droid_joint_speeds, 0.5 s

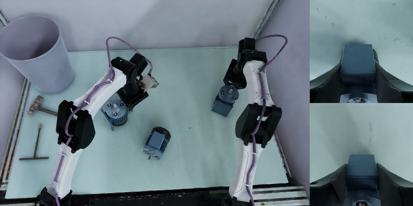R joints -6 142 137 -66 6 18, 524 -364 83, 32 -14 -94, -41 -91 0, 44. L joints -29 136 127 -76 3 25, 401 96 80, 6 -9 -99, -81 -59 1, 44. Camera -41 -21 926, 47 0 -88, 4 -100 2

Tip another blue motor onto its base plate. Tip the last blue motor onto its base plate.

[0.10, -0.76, -1.10, 0.85, 0.18, 0.04, 0.57, 0.11, -0.61, -0.77, 0.55, 0.17, 0.04, 0.57]
